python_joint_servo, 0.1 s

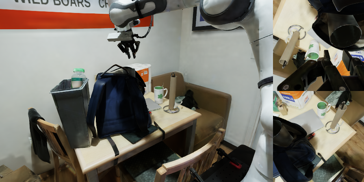R joints 2 26 15 -69 -31 100 70, 720 56 472, 19 -34 -92, 82 57 -4, 31. Camera -61 516 588, 80 -49 -35, -54 -84 -4
arm.servo_j([0.033, 0.446, 0.254, -1.204, -0.537, 1.739, 1.226])
arm.gripper.move(0.031)

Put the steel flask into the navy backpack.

finish()
